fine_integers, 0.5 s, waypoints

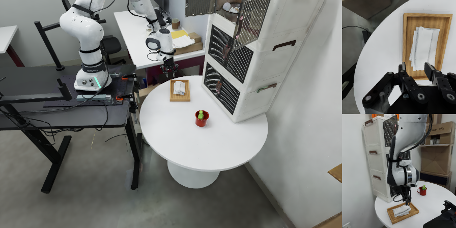R 454 211 155, 8 -1 -100, 99 -7 8, 44. Camera 395 -976 985, 3 69 -73, 100 -6 -1
45397,21060,15483,22515,21001,884,4387

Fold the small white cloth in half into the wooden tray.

done
